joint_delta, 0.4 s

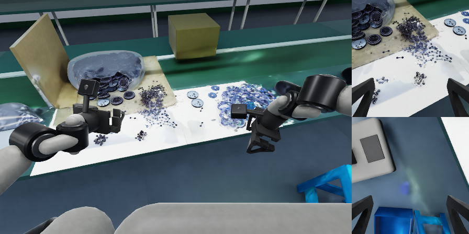R joints -36 75 -48 -139 16 55 -46, 400 -176 172, 7 24 -97, 97 -26 0, 89. L joints 52 79 65 -147 93 30 16, 455 273 236, 85 -18 -50, -20 -98 0, 89. Torso joints 649. Base. Camera 65 59 622, 69 0 -72, 0 -100 0

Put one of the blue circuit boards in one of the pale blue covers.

B519497506
